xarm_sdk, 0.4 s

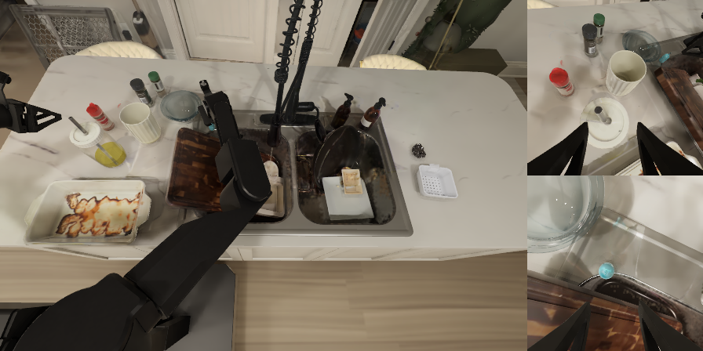R 761 -249 110, 42 21 -89, 46 -89 1, 46. L 615 164 276, 62 -41 -67, -40 -90 18, 47. Base. Camera 191 -409 792, 44 -3 -90, 0 -100 4
right.set_servo_cartesian([761.2, -248.7, 109.9, 179.4, -27.7, 27.7])
right.set_gripper_position(393)
left.set_servo_cartesian([614.5, 163.9, 276.1, 164.7, -46.3, -12.8])
left.set_gripper_position(399)
base.move(0.0, 0.0, 0.0)

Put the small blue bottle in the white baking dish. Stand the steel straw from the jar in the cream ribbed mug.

right.set_servo_cartesian([762.4, -249.1, 106.5, 179.5, -27.9, 28.1])
right.set_gripper_position(392)
left.set_servo_cartesian([606.3, 177.3, 272.1, 162.8, -46.3, -10.7])
left.set_gripper_position(426)
